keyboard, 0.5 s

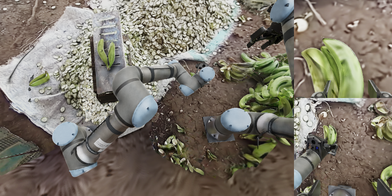R 523 594 522, -26 97 -3, 96 26 8, 87. L 342 972 539, 11 93 35, 97 -2 -25, 60. Camera 1032, -1 92 39, 100 1 0

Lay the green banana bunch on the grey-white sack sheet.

L> f2 w2
